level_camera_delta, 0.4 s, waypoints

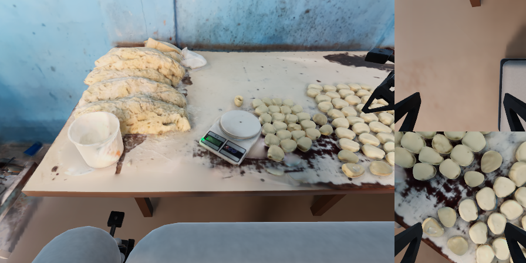R 486 328 431, -20 95 26, 75 -2 66, 89. L -281 742 175, -22 92 32, 97 24 -1, 89. Base. Camera 515, 0 72 70, 100 0 0

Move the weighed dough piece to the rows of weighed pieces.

R499502497499500500501 L500500500 B500500500
